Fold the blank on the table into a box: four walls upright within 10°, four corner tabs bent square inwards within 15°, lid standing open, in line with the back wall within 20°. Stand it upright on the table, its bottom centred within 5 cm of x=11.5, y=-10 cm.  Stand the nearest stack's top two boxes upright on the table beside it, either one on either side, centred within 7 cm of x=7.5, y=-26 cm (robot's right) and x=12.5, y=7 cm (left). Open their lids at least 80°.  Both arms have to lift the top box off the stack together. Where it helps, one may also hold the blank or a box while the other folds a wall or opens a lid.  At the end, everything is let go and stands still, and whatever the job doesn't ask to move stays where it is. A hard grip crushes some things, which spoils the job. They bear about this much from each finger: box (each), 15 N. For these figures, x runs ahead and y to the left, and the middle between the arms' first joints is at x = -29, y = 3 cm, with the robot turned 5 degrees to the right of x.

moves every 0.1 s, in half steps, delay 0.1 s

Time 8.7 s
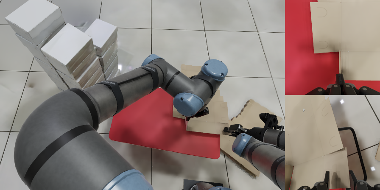C564 R597712307453580538573560466036 L551700318495599485599503487002

R476458522500500500465 L500500500500500500519
R484470519500500500465 L500500500500500500519
R490482512500500500475 L500500500500500500509
R494490507500500500489
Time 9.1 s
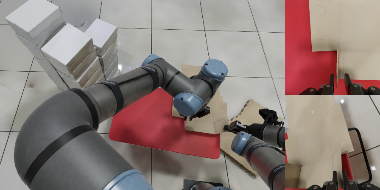C564 R594708309452580537573560466008 L551700318495599485599503487021

R498496505
hold
hold
hold
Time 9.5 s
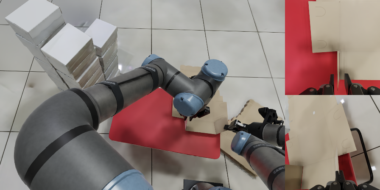C564 R594707310452580537573560466003 L551700318495599485599503487021

hold
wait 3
L501470502494502496514
L500440506488504492514
R494486502495492481498 L498440533480506482514
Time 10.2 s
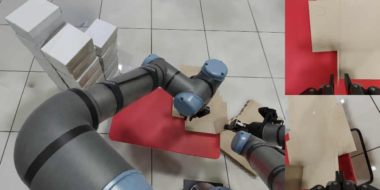C564 R594707310452580537573560466003 L551698318495599484599502487021

R487474505489484461498 L495450560474508476514
R480468510481472439498 L494476586468510472505
R474468516475466424498 L492498602464510469500
R473470523461458421498 L491516611462510468500
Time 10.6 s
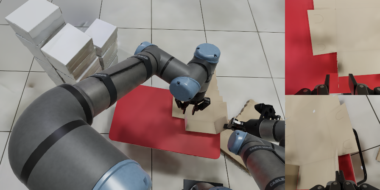C564 R592705311464589529584544469003 L551693325504596473598491483035

R473472530451456422498 L491524615461510466500
R476474537434454435498 L490528618461510466500
R480476544422456447498 L490532619460510464500
R487480550410462466498 L488532620462510463500
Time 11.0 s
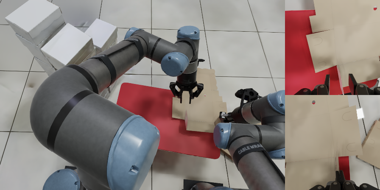C564 R589702315490599503597511480003 L550696339516589457595475482035

R491484555400470481498 L488534620462510463500
R497492559395480495498 L488534620463510465500
R501498559393486505498 L488534620461510466500
R503508559390492510498 L488542614461510466500
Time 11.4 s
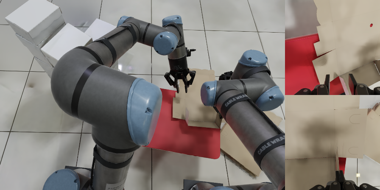C564 R588701321499595467599497490003 L549699351525580445590460483035

R505514558389496513498 L490550609461510466500
R506520554394500513498 L493572582460510464500
R507524551398500514498 L494590558460510464500
R505520536424502510498 L496578534470508473500
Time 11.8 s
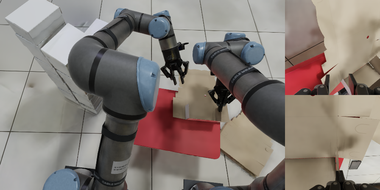C564 R589702328497570429600498493003 L548705364533565432582445487035

R503514525449502507498 L498558516480506482500
R501508515472502504519 L498536507488502490500
R500504506486500503519 L499520503493502494500
R501502502494500502519 L500510500
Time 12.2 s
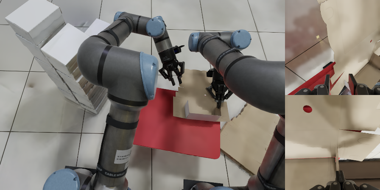C564 R589704332494550413600500493003 L547712367536555425577436491035

R500500500496500501519 L500506500
R500500500498500501511
hold
hold
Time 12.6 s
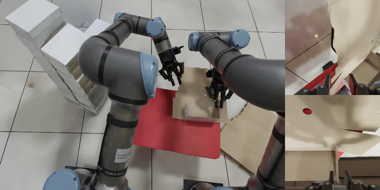C564 R589704332494548413600500493022 L547713367537554424576435491035

hold
hold
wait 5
R502486523500500500514
R503474546500500500514
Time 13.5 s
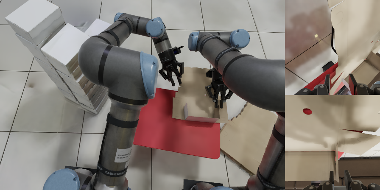C564 R589704332494548413600500493022 L547713367537554424576436491035

R510468569517508511514
R516468586534514521514
R532484588556522534506
R548496591572528543500
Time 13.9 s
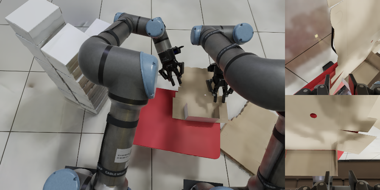C564 R590701338490553416599504491036 L547713367537554424576436491035

R560508588583532549500
R568518583587534552500
R571530580589536554500
R572536575592536555500
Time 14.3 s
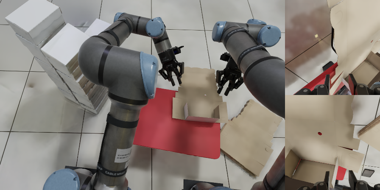C564 R597703350464574443593531482036 L547713367537554424576436491035

R557556559592536555500
R541572544592536555500
R526560529570528542500
R515542516549520528500
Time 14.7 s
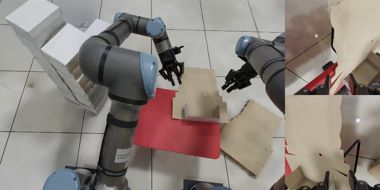C564 R603710357441578479580558486036 L547713367537554424576436491035

R509524507527512515500
R505512502514506508500
R503506501506502504500
hold
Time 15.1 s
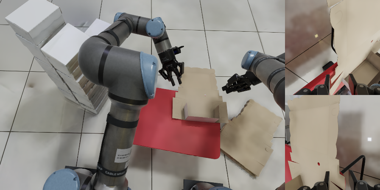C564 R604712358435576491576564489036 L547713367537554424576436491035

hold
hold
hold
hold
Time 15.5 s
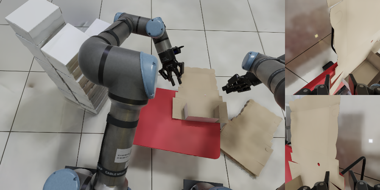C564 R604713358434575492575565489036 L547713367537554424576436491035

hold
hold
hold
hold
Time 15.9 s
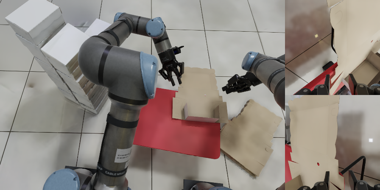C564 R604713358434575491575565489036 L547713367537554424576436491035

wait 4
R473522502502498499500
R447546501502494499500
R437552503
R436552501
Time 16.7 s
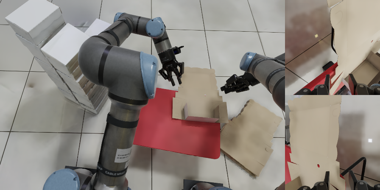C564 R601716358435576491576564491036 L547713367537554424576436491035

R449540500
R460530501
R474512499
R483496500
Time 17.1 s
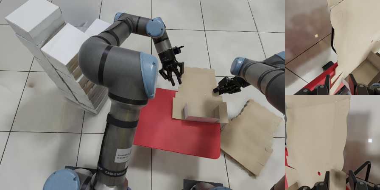C564 R595720359435576490576564492036 L547713367537554424576436491035

R489486498498500501476
R491478499498500501476
R493480498498502501465
R496484500500502500465
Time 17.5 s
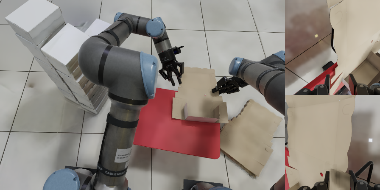C564 R594719359435575490576564491026 L547713367537554424576436491035

R498490501500500500475
R498494501500500500489
R500498500500500500495
hold
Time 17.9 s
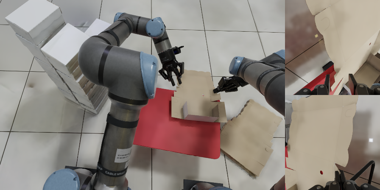C564 R593717359435575490576564491005 L547713367537554424576436491035

hold
hold
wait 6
R500496500497500480496
R500490500495500459496
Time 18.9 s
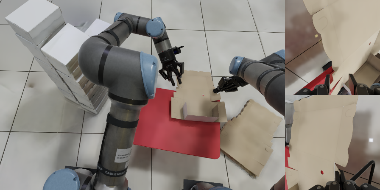C564 R593717359435575490576564491005 L547713367537554424576436491035

R499488503493500436496
R497486503491500420497
R498488505490500412497
R498488507489500406497
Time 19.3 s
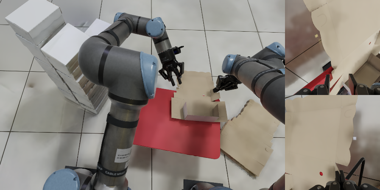C564 R593716359453587487588546490004 L547713367537554424576436491035

R497490508491500405497
R496492506491500405497
R497494503494500427498
R499494503497500452499
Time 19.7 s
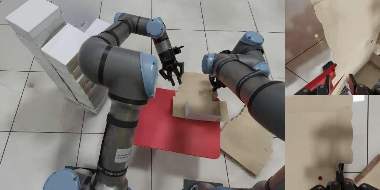C564 R592715360490598482599508489002 L547713367537554424576436491035

R498496501498500473520
R500498500499500487520
R499498498500500494520
R501500497500500496520
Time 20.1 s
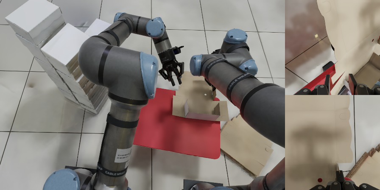C564 R592715361506598481599492489010 L547713367537554424576436491035

R501500497499500498511
hold
hold
hold
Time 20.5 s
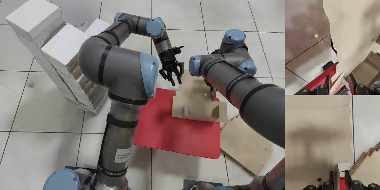C564 R592715360507598481599491489022 L547713367537554424576436491035

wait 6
R501452502
R500404500
R500406500
R500422500
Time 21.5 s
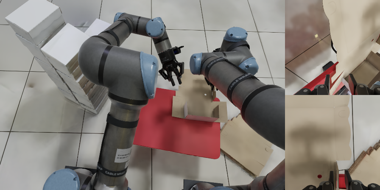C564 R592709360507598481599491489022 L547713367537554424576436491035

R500452500
R500474500
R500488500
hold
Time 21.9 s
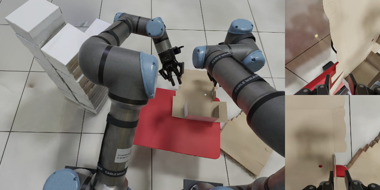C564 R592702360507598481599491489022 L547713367537554424576436491035

R500506500
R500510500
R500510500
R500510500
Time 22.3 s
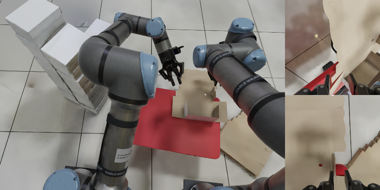C564 R592701361507598482599491488022 L547713367537554424576436491035

R499510498
R499506498
hold
hold
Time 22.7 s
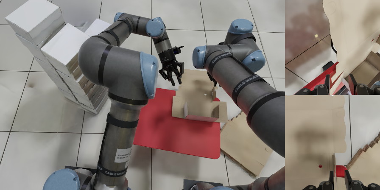C564 R592703360507598481599491489022 L547713367537554424576436491035

hold
hold
hold
R535492486506502517479 L518518497496500501500
R572488475514504535479 L537538496493502503500
